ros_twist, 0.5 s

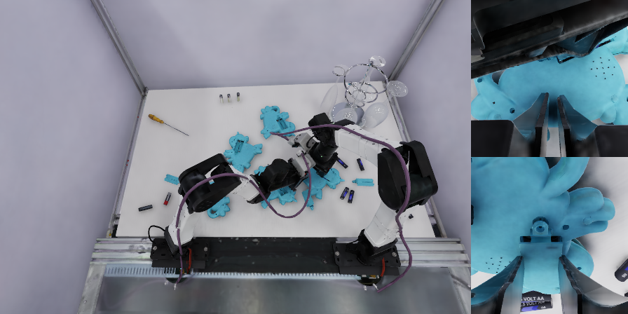R 287 -198 41, 5 8 -100, 81 -59 0, 28. L 271 -134 45, 46 -83 -31, -88 -48 0, 8. Camera -152 50 934, 48 8 -87, 4 -100 -6

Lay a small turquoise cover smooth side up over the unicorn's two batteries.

right_twist: {linear: {x: 0.009, y: 0.002, z: 0.029}, angular: {x: 0.03, y: -0.10, z: 0.00}}
right_gripper: {position: 0.043}
left_twist: {linear: {x: 0.000, y: 0.000, z: 0.001}, angular: {x: 0.01, y: 0.01, z: -0.01}}
left_gripper: {position: 0.008}
